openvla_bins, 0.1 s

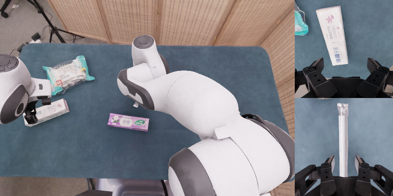R -14 -68 883, -1 36 93, 93 34 -13, 42. L -466 50 726, -30 43 85, 28 89 -35, 85. Camera 842, 0 -35 -94

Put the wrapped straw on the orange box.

128 128 129 128 128 128 127 128 128 128 128 128 128 254
